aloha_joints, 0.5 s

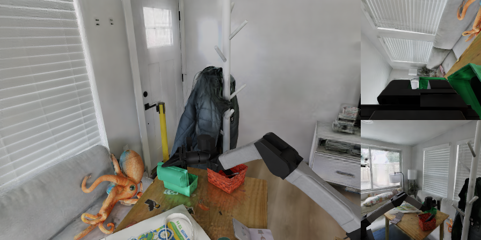R joints -14 151 114 35 -44 83, 665 -9 134, 86 51 -3, 3 -10 -99, 10. Camera 215 578 623, 49 -79 -36, -86 -50 -6
[-0.241, 2.642, 1.998, 0.603, -0.777, 1.441, 0.13]

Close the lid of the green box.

[-0.304, 2.646, 2.112, 0.325, -0.810, 1.195, 0.40]
